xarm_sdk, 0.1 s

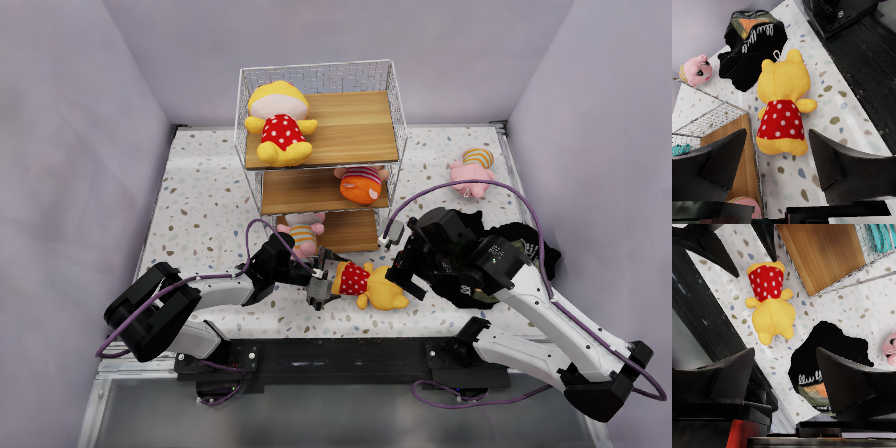R 155 -150 210, 35 48 -80, 89 -43 13, 88. L 172 1 95, -6 -95 -31, -88 20 -43, 88. Camera -150 6 980, 47 0 -88, -1 -100 -1
right.set_servo_cartesian([155.3, -149.9, 210.2, 170.5, -35.4, 69.7])
right.set_gripper_position(842)
left.set_servo_cartesian([172.1, 0.7, 95.3, -125.6, -57.7, -152.5])
left.set_gripper_position(845)

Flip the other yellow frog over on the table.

right.set_servo_cartesian([155.3, -149.9, 210.2, 170.5, -35.4, 69.8])
right.set_gripper_position(850)
left.set_servo_cartesian([170.3, 1.4, 94.4, -126.0, -57.8, -152.6])
